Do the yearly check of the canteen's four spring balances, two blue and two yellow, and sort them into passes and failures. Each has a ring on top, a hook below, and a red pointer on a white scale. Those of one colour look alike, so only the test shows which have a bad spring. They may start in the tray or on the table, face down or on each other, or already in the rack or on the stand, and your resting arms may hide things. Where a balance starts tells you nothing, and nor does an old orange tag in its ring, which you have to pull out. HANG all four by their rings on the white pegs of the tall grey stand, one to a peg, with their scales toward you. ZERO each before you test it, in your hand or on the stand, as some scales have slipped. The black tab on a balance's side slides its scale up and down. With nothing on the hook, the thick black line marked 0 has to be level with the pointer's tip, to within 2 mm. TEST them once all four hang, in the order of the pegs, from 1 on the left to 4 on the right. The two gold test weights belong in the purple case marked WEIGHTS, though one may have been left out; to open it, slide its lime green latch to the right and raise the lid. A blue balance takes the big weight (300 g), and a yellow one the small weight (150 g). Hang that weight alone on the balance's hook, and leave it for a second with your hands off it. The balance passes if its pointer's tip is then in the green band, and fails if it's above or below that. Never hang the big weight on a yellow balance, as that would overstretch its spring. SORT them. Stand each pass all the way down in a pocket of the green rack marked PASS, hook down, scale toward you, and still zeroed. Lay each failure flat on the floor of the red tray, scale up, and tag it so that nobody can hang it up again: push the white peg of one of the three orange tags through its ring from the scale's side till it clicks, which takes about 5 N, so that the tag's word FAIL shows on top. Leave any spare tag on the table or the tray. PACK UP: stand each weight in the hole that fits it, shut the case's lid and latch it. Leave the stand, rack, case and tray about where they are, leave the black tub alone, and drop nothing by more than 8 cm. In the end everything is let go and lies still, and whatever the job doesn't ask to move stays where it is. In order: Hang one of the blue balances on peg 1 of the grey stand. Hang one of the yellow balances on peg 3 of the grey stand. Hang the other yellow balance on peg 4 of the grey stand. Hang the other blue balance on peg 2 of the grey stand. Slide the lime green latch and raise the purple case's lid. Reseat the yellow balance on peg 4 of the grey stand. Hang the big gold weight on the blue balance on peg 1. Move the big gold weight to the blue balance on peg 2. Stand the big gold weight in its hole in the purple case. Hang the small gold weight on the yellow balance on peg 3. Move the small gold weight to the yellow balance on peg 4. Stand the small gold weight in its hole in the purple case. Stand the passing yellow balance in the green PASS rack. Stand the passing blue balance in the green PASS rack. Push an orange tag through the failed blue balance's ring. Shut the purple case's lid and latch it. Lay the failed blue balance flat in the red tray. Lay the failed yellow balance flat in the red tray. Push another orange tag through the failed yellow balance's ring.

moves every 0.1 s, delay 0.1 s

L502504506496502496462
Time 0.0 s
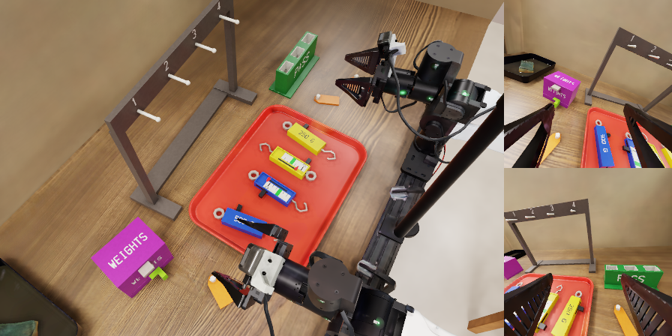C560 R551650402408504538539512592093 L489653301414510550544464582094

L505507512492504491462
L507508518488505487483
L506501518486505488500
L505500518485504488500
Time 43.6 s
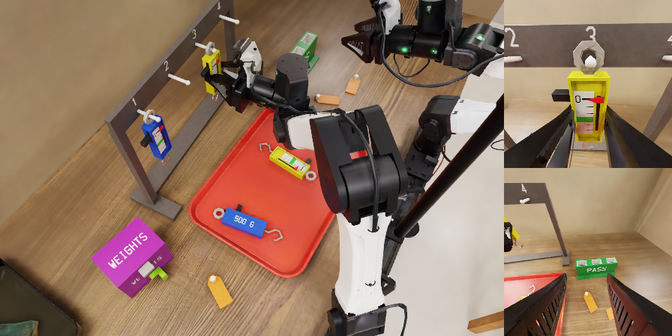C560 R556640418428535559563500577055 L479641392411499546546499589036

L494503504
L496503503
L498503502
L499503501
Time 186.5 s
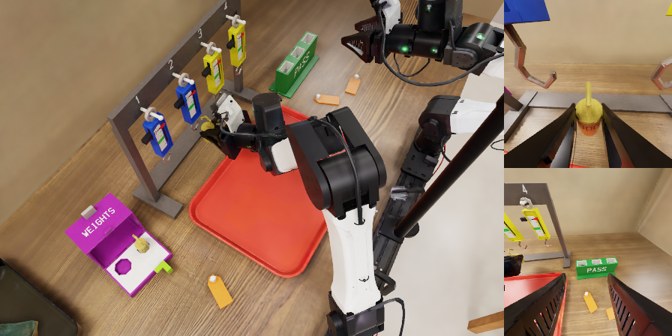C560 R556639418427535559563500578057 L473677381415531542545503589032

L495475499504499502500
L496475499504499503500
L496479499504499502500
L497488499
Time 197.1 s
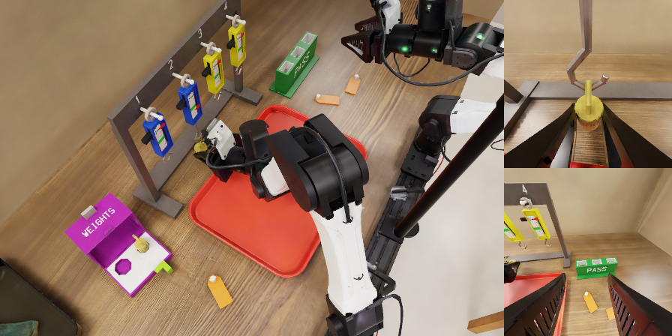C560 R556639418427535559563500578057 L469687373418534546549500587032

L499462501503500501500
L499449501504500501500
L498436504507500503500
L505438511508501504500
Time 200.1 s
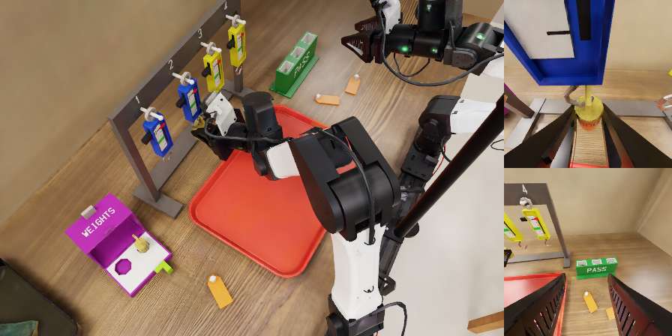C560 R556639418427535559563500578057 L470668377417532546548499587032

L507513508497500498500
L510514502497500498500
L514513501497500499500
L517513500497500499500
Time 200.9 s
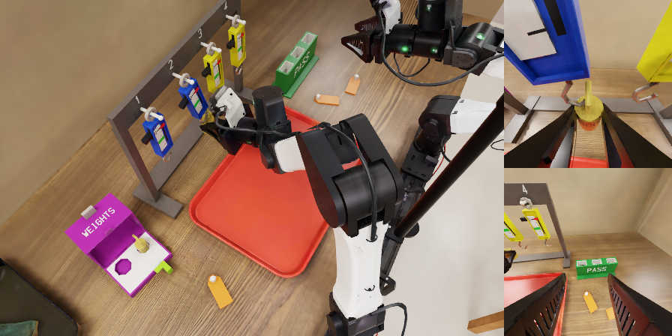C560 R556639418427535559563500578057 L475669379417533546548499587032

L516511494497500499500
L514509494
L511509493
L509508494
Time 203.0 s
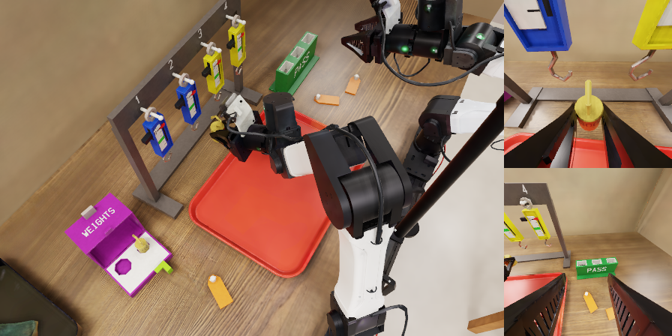C560 R556639418427535559563500578057 L481672376418535546549501587032

L502487469505505499500
L492485468505506499500
L481487470505507499500
L478490475504510498500
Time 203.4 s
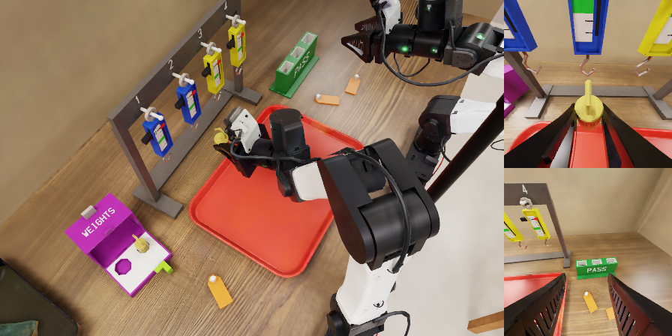C560 R556639418427535559563500578057 L482667364419533550551495586032

L477491478503512498500
L486494489502512498500
L487496491502512499500
L484498489502513498500
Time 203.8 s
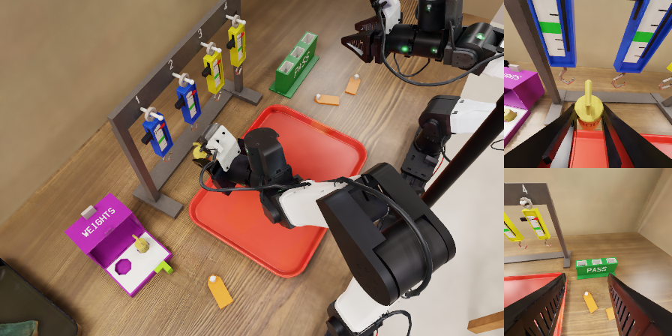C560 R556639418427535559563500578057 L472663354422532553553490584032

L478499481501512498500
L485498488501511499500
L488500488501512499500
L488504485500513498500
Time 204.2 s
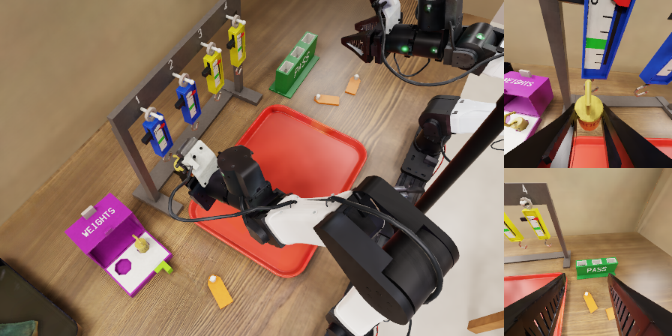C560 R556639418427535559563500578057 L464661346425532558557487581032

L483505477500512497500
L489503486500511498500
L493504487501512499500
L492504483501512499500
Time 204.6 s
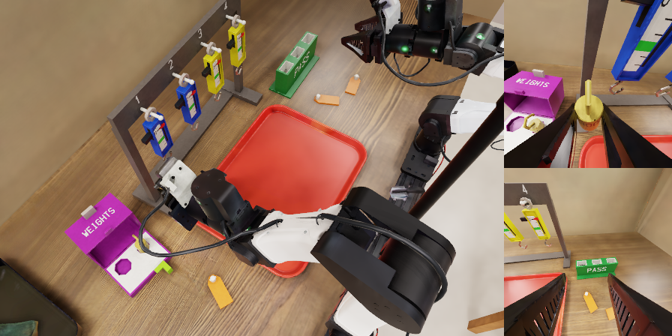C560 R556639418427535559563500578057 L457662337427534559558485580032

L488507474501511498500
L493506483500511498500
L496508485501512498500
L495508482502513498500
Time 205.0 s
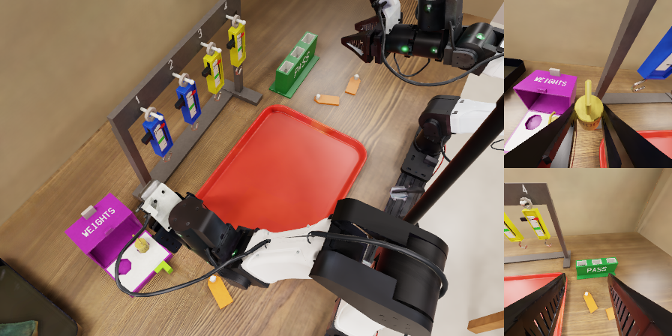C560 R556639418427535559563500578057 L452664326430535562560483578032

L491510473503512497500
L495511483502511497500
L496513486503512497500
L494511483505513497500
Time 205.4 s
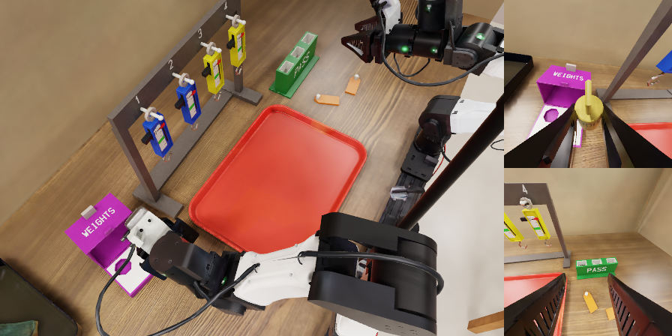C560 R556639418427535559563500578057 L448666316432536563561480577032

L489513474505512497500
L491507483505511499500
L488510491507513499500
L482515493508514498500
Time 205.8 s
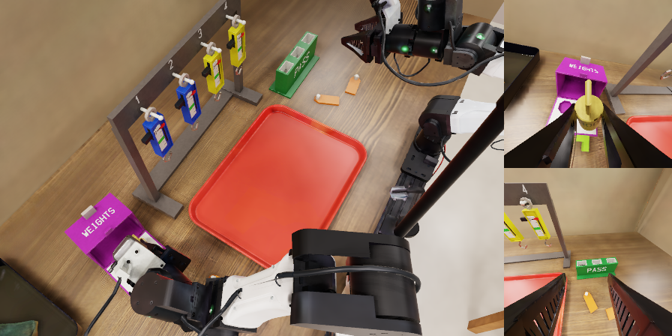C560 R556639418427535559563500578057 L445670306435537566561475575032

L478520488509514496500
L478519501508513497500
L481515516506513498500
L485514524505513499500
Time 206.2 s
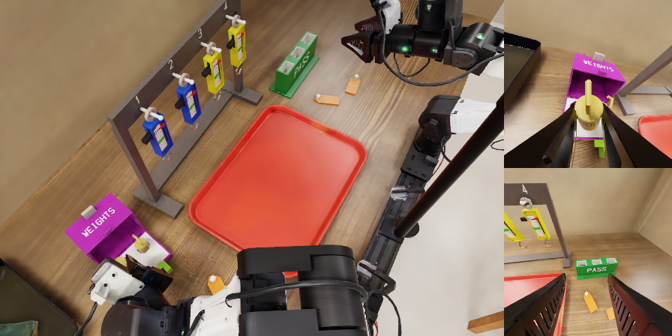C560 R556639418427535559563500578057 L437676301440537571563467570032

L488512524505512499500
L491512522505510498500
L495510517504509499500
L495508511504508499500
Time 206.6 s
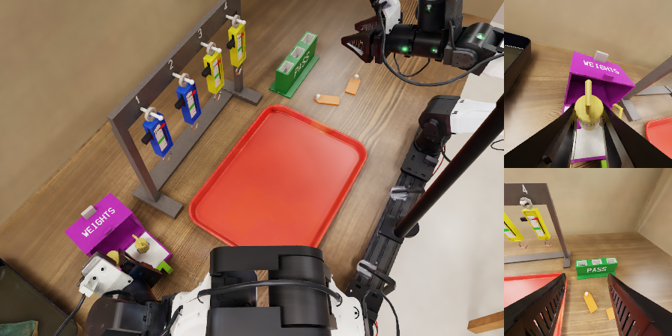C560 R556639418427535559563500578057 L432679305444537574566466567032

L495507506504507499500
L495508504504507499500
L497509503504507499500
L497510502504507499500
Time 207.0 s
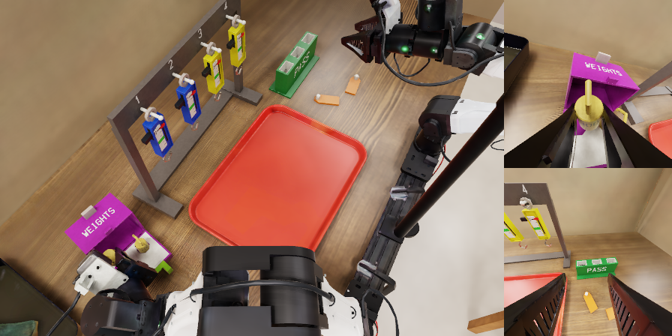C560 R556639418427535559563500578057 L430680306445536575567465566032

L496510500503507499500
L497509500503507500500
L499507502503507501500
L500506504503507500500
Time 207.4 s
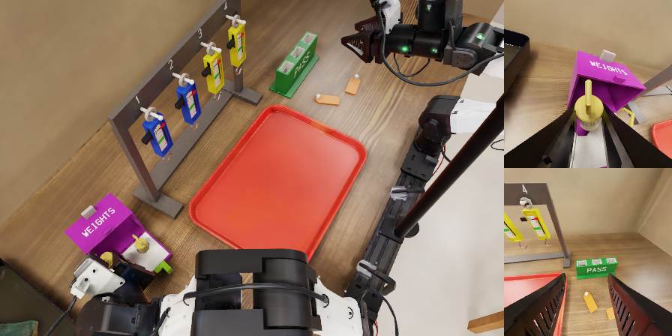C560 R556639418427535559563500578057 L429681305445537575567465566032

L501505504503507500500
L500505504504506500500
L501505504504506500500
L502504504503505500500
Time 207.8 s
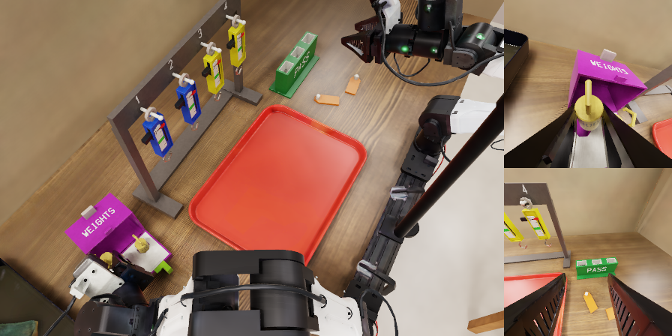C560 R556639418427535559563500578057 L428682305446536576567464565032

L502500503502504501500
L501497503502503502500
L500498501
hold
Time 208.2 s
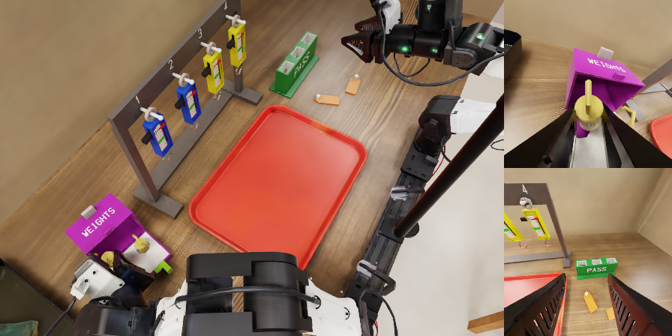C560 R556639418427535559563500578057 L429682306449534579571463561032

hold
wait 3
L500503498499500499500
L500506496498499498500
L500508495497499497500
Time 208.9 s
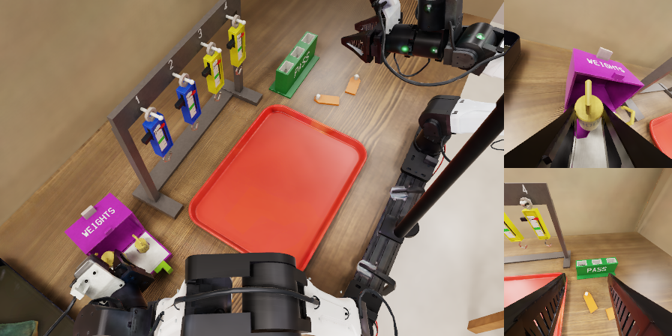C560 R556639418427535559563500578057 L429683305450534579570463561032

L500507496497499498500
L499505497
L499503498
L499503497
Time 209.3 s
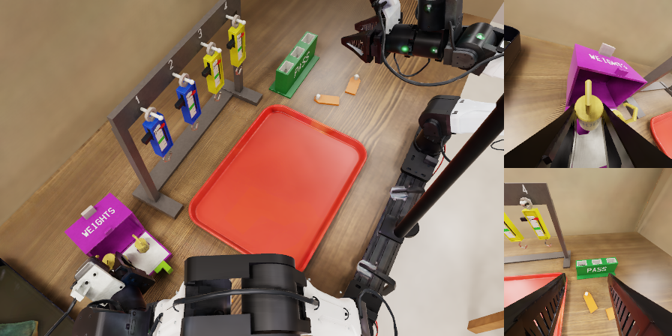C560 R556639418427535559563500578057 L429684305450536579570463561032

L499503498
L499503498
L499502498
hold
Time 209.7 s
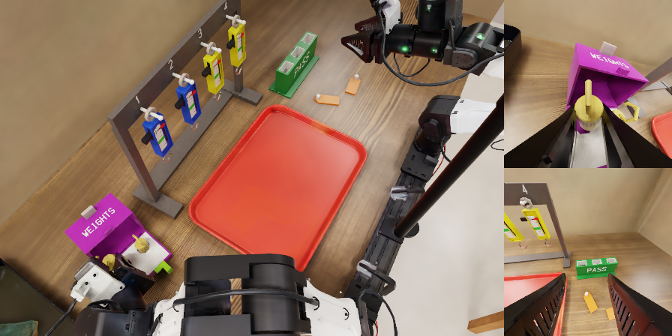C560 R556639418427535559563500578057 L429684305450536579570463561032

hold
hold
hold
hold
